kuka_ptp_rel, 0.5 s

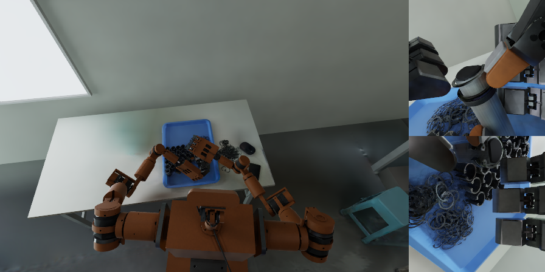R joints 138 -97 -126 -45 -46 -39 49, 539 112 124, 25 5 -97, -94 -22 -26, 32, tips -132 -55 129, -137 -97 127, -108 -119 125, -86 -144 113. L joints -127 -76 -57 54 -86 -89 6, 541 105 65, 98 -17 -10, -15 -97 20, 26, tips -135 63 125, -126 99 122, -98 121 122, -74 144 110. Camera -166 12 1399, 56 4 -83, 6 -100 0

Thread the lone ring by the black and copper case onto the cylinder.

R: PTP_REL {A1 -0.30, A2 -0.04, A3 -0.52, A4 -0.37, A5 0.11, A6 0.55, A7 0.18}
R: GRIP(41.8)
R: SET_index({index_x -7.5, index_y -6.6, index_z 3.3})
R: SET_middle({middle_x -12.5, middle_y -11.0, middle_z 2.6})
R: SET_ring({ring_x -11.6, ring_y -11.0, ring_z 2.5})
L: GRIP(25.4)
